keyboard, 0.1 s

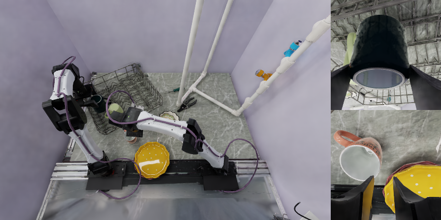R -145 732 286, -6 94 35, 100 7 -3, 29. L -410 707 490, 0 100 -1, -31 1 95, 85. Camera 855, 2 86 52, 100 -2 0

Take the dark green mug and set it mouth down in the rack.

R> a1 f9 w1 L> f10 s1 x41
